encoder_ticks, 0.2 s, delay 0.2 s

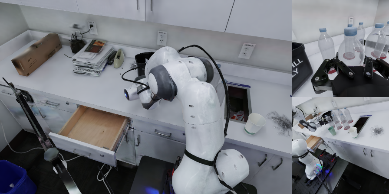R joints 37 35 3 -111 -95 102 -33, 642 211 135, 76 -63 -14, -65 -76 -6, 71. Camera -299 130 893, 69 19 -70, 27 -96 0
2465,2441,2080,786,966,3207,1672,71

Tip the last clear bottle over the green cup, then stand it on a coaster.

2460,2443,2088,790,972,3213,1680,31
